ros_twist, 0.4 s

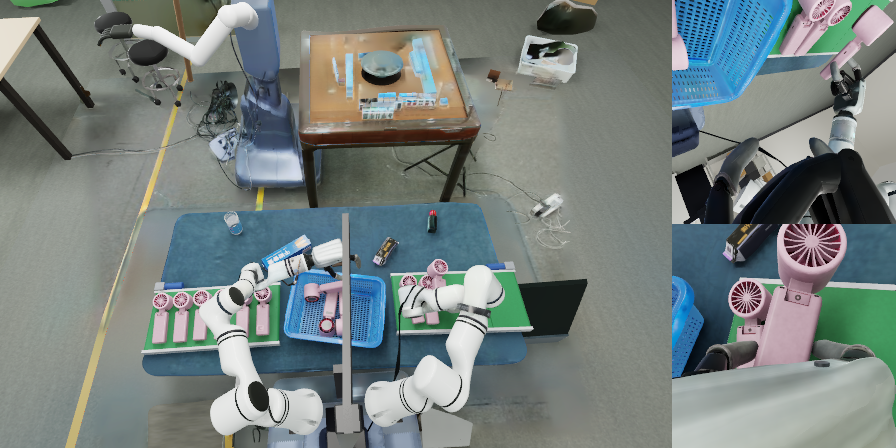R 343 -366 158, 53 25 -81, 12 -97 -22, 47, tips 0 91 127, -13 128 154, -14 79 84, -31 80 76, -48 86 70. L 397 -59 282, -55 -66 -51, 40 -75 53, 47, tips 16 86 130, 34 131 146, 27 79 92, 41 82 80, 57 89 63. Camera -125 12 1394, 54 -3 -84, -8 -100 -2

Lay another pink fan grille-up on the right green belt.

right_twist: {linear: {x: -0.025, y: -0.115, z: -0.119}, angular: {x: -0.48, y: -0.24, z: 0.12}}
right_gripper: {position: 0.000}
right_thumb: {thumb_x: 0.000, thumb_y: 0.000, thumb_z: 0.000}
right_index: {index_x: 0.000, index_y: 0.000, index_z: 0.000}
right_middle: {middle_x: 0.000, middle_y: 0.000, middle_z: 0.000}
right_ring: {ring_x: 0.000, ring_y: 0.000, ring_z: 0.000}
right_little: {little_x: 0.000, little_y: 0.000, little_z: 0.000}
left_twist: {linear: {x: 0.000, y: 0.000, z: 0.000}, angular: {x: 0.00, y: 0.00, z: 0.00}}
left_gripper: {position: 0.054}
left_thumb: {thumb_x: 0.000, thumb_y: 0.000, thumb_z: 0.000}
left_index: {index_x: 0.000, index_y: 0.000, index_z: 0.000}
left_middle: {middle_x: 0.000, middle_y: 0.000, middle_z: 0.000}
left_ring: {ring_x: 0.000, ring_y: 0.000, ring_z: 0.000}
left_little: {little_x: 0.000, little_y: 0.000, little_z: 0.000}
